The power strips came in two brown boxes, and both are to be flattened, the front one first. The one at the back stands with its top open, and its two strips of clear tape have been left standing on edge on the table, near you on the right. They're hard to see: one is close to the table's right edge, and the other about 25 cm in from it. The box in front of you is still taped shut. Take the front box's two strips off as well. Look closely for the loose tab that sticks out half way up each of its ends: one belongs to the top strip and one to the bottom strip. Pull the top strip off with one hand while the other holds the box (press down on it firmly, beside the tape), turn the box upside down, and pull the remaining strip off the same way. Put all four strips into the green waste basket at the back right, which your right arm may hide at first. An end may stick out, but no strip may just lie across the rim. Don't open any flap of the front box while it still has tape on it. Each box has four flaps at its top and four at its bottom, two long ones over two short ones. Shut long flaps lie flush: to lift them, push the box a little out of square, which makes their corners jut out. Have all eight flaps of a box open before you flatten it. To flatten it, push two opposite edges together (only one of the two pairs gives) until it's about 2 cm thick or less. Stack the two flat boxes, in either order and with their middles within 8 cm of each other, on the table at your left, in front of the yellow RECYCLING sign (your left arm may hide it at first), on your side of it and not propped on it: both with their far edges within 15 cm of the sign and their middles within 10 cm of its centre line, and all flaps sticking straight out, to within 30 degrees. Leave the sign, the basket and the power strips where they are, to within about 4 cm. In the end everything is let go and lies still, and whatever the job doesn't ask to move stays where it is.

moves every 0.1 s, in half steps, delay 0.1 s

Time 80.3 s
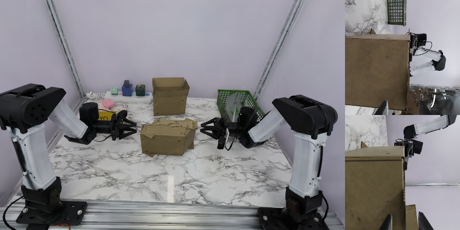C540 R536628381400503496497400502029 L467629377599508509507400506033

L499490499
L500492500
R501504501
R501504501
R500504500
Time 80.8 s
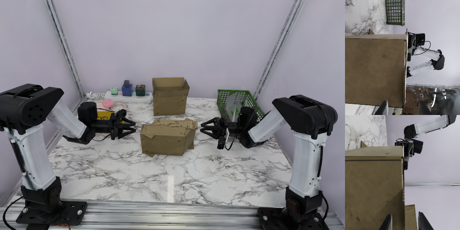C540 R536627381400503497497400502029 L467628377599507509507400505033

hold
R487504499499502499500 L514502502
R477504499497504497500 L527502505
R467504498498506496500 L540502509
R459504498498508496500 L548504513
R466502499498506496500 L552506519
R479500503500506497500 L550508528501496499500
R492496506 L537504530501494499500
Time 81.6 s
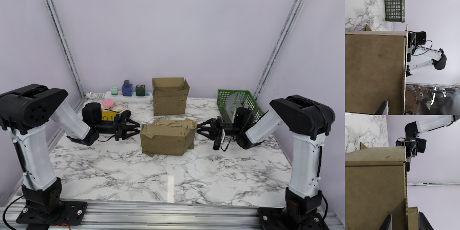C540 R531629380400505499495400504029 L474628376600507506507400506033

R493496505 L524500530504494498500
R495494503503502500471 L514498526504494498467
R493496502503502500471 L511498523504494498467
R494496500503500500485 L511498523503496500482
R496508499 L511508521
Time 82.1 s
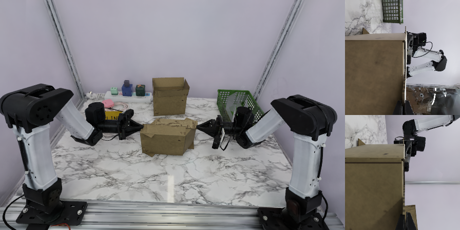C540 R531627381400504500496400502002 L475627377600506507505400503002

R496508499 L511506518
R494506498 L508504515
R493500499484498500499 L505498510513494501499
R493492499467496501499 L502492507528494501499
R490488502453496501499 L503486505543494500499
